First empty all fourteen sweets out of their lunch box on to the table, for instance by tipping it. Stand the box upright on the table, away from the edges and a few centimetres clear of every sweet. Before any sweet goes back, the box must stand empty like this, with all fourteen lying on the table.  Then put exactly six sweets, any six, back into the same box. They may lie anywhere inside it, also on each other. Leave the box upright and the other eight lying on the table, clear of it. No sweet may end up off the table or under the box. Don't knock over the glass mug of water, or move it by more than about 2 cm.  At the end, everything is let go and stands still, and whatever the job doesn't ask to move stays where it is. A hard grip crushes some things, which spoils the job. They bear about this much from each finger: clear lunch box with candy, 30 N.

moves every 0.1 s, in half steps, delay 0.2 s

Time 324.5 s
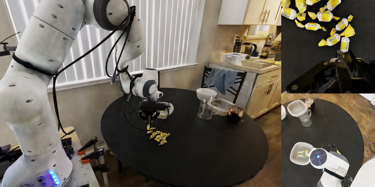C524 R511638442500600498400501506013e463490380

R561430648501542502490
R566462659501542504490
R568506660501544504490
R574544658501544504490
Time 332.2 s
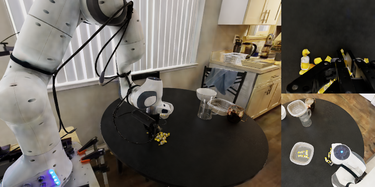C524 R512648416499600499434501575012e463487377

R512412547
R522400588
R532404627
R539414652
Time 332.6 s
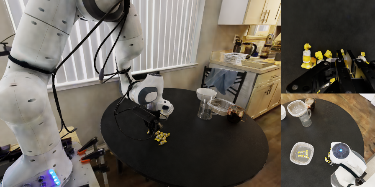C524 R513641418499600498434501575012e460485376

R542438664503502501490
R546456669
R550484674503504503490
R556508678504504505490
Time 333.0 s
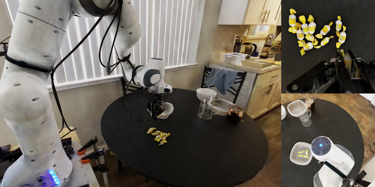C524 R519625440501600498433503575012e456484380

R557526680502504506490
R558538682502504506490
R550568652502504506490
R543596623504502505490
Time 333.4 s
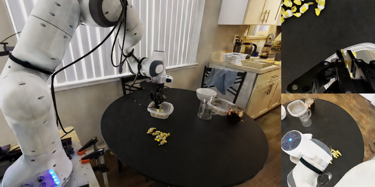C524 R525623463501600497434503575012e459493388

R531612578504502505490
R523614547
R517582527
R514548525
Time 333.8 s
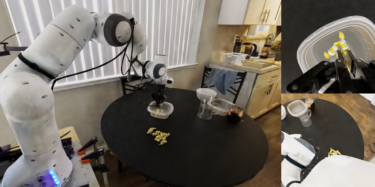C524 R529635476500600497435502576012e464507397

R514522525
R511510522
R507508519
R503512514
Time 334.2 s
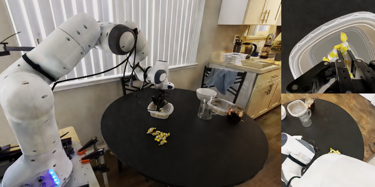C524 R530640477499600497435501576012e466512399

R502514510
R500510506
R500506504
hold
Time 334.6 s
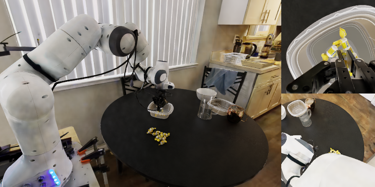C524 R531641478500600499435501576012e466514399

hold
R499496498
R499496498
R499498496
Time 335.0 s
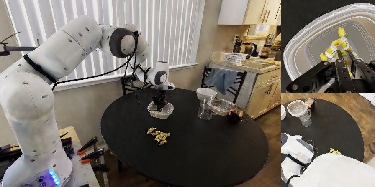C524 R531641479499600499436500577012e467515400

R499498496
R497498497
R497498497
R497498497
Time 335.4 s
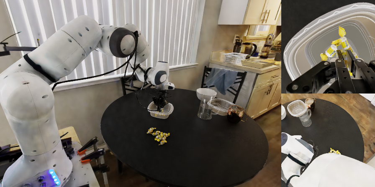C524 R531641479499600499435500576012e467515400

R497498497
R497496497500500500514
R497496497500500500514
R493462488500500500514
R489428478500500500506
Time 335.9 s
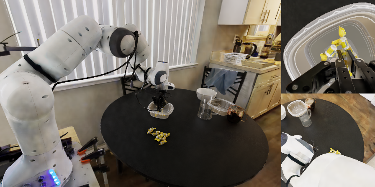C524 R531641479499600499435500576016e466514399

R470408435
R448400392
R426428347497502503500
R410458318
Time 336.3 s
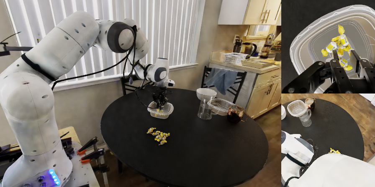C524 R530634477500600500435500576026e465508397

R401494307
R396518309
R398536321
R403546334
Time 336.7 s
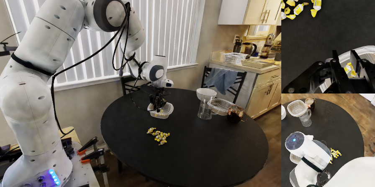C524 R520630451499600498436500577026e459491386

R420538366502500499500
R436530394
R458510439
R478494472
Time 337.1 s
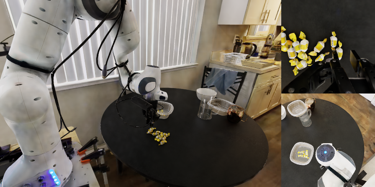C524 R508639428498600498437500578026e457484379

R490486497
R498484505
R499486507
R499488507
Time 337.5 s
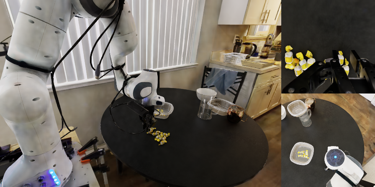C524 R506640424498600498438500578026e456483378

R499490507
R498494505
R499496503
hold
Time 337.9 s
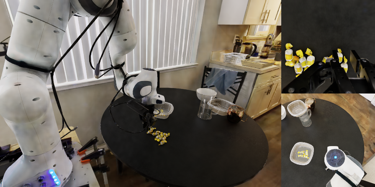C524 R506638425499600499437500577026e456482377

hold
hold
hold
hold
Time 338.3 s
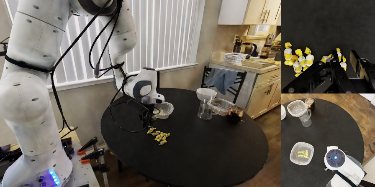C524 R506638425499600499436500577026e456482377

hold
hold
R500512496500474500504
R503522490500448500500
R502530488500454500500
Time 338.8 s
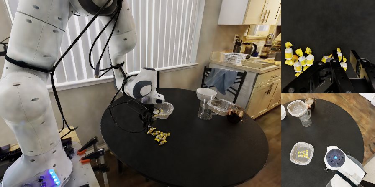C524 R506638425499600499435500576027e456482377

R501538491500472500500
R499546496502488499500
R496550501502494499500
R497546499
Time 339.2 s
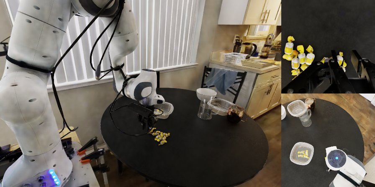C524 R505641422499600498421501562030e458483376

R499542496
R501534497
R503528497
R511520506
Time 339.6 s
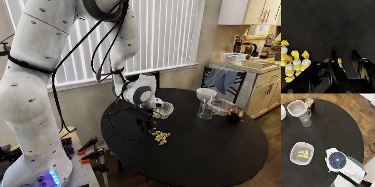C524 R504645422499600499421500561031e460485377

R517516517
R526514526
R530514533
R526516528
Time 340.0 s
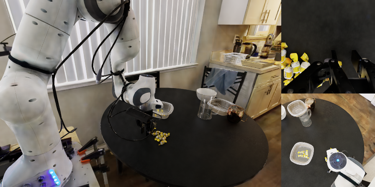C524 R504646422499600499421500561031e461486378

R519518520
R512518513
R509518507
R509516505
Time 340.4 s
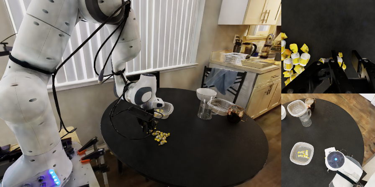C524 R506646425500600500420500560031e461487379

R508512503
R505506502
hold
hold
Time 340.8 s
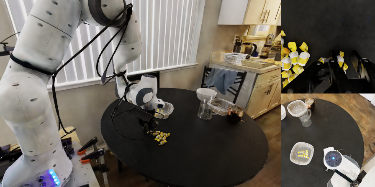C524 R507648426500600499420500560031e462489380

R497496499
R495496498
R495496498
R496496500
R495496498
R495496498
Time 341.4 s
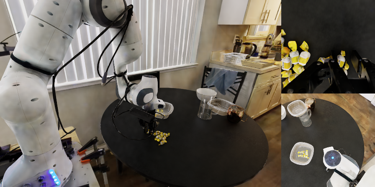C524 R508648426500600499420501560031e462489381

R497496497
R497496497
R497496497500500500469
R497494497500500500470
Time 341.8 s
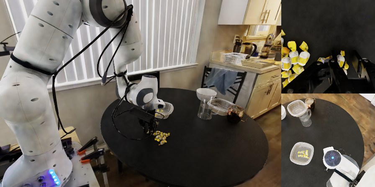C524 R508648426500600499421500561031e462489381

R497494497500500500472
R497494499500500500483
R501460504500500500488
R505426507500500500488
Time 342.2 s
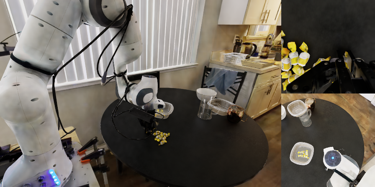C524 R507648426500600499421500561012e462489380

R528406549500500500488
R551398589
R573406624
R588422644
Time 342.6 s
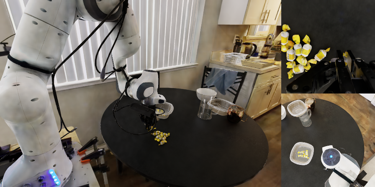C524 R509639429500600498421501561012e459485379

R597454657
R603484666
R610516672
R615540674
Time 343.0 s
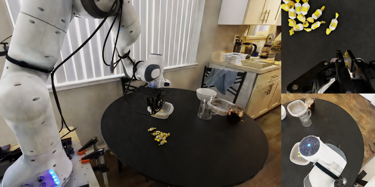C524 R520622450501600498420502560012e457486382

R603580649
R591612621
R568632578
R552636544
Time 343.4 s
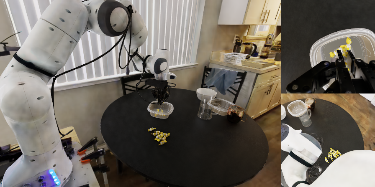C524 R530622469500600499420501560012e463498390

R540604520
R536566509
R535536507
R533520506
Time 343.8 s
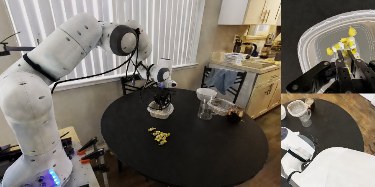C524 R534638476498600498420499560012e468513397

R527520502
R523524499
R518526497
R514522497
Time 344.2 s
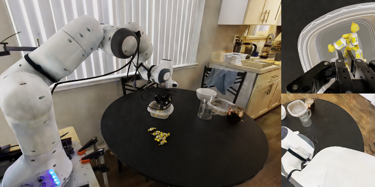C524 R536638477499600499421499561012e469515397

R510512498
R506502500
R503496501
R500494500
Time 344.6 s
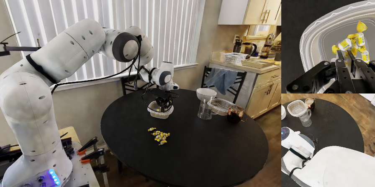C524 R538642477499600499421500561012e470518398

R497494499
R497496497
R496498495
R496498495
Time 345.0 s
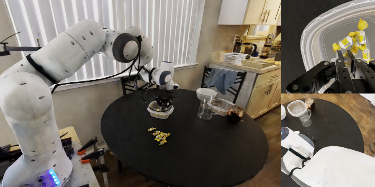C524 R538641477500600499421501561012e470519398

R496498495
R496498495
R496498495
R496496495501500502518
R497496497501500502518
R497466497501500502518
R497434497501500502510
R497390497501500502540
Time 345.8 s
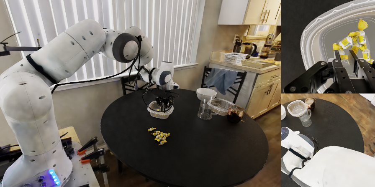C524 R538641477500600499421501561029e470517398

R494358496501500502540
R489358494501500502540
R486372493501500504540
R484420493501500504538
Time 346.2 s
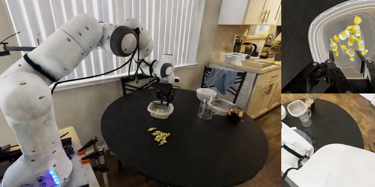C524 R540624478501600498421502561050e468511396

R484464493504500505528
R484496498504500505519
R487510499504500505509
R488508503504500505500
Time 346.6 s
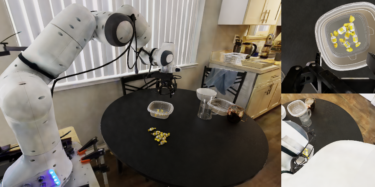C524 R539613477502600497421503561083e465504394

R491504506506500504500
R495500509506500504500
R497500508505500502500
R500498506
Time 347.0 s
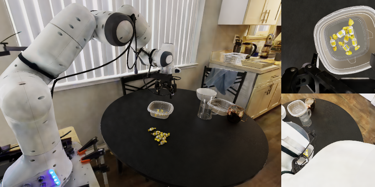C524 R538614476500600497421502561087e465504393

R500500504
hold
hold
hold
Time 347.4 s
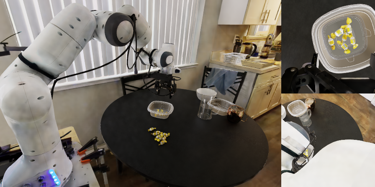C524 R538614477499600499421500561087e466504393

hold
hold
hold
hold
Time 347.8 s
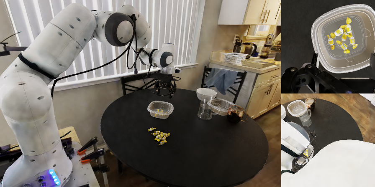C524 R538614477499600499420500561087e466504393

hold
hold
hold
hold
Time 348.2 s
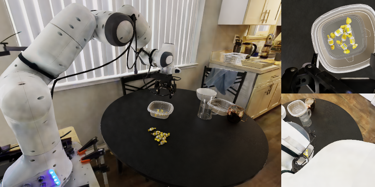C524 R538614477499600499420500561087e466503393

hold
hold
hold
hold
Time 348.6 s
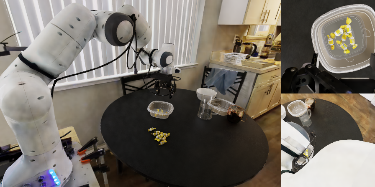C524 R538614477499600499420500561087e466503393

done
